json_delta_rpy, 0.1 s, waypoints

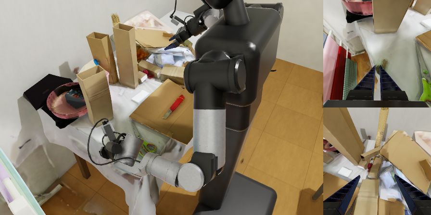R 433 -306 192, 77 25 -59, 28 -96 -4, 103. L 366 307 14, 69 -35 -64, -46 -89 0, 14. Camera -185 788 928, 37 -61 -70, -86 -52 0

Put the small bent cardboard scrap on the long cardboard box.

{"left": {"position": {"x": -0.7, "y": 0.4, "z": 2.3}, "rotation": {"roll": -0.2, "pitch": 0.4, "yaw": 0.5}, "grip": 0.00}}
